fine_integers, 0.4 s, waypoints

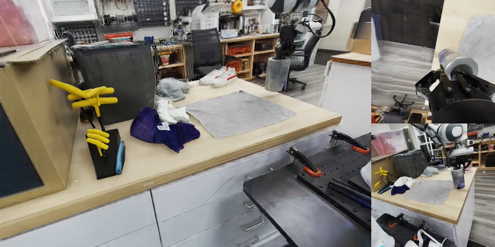R 595 -259 165, 2 -2 -100, -15 99 -2, 20. Camera -104 561 374, 82 -33 -47, -40 -91 -6
59548,-25930,16516,-2341,31177,-364,1984

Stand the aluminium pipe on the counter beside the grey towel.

59729,-26289,12141,-2568,31321,56,18
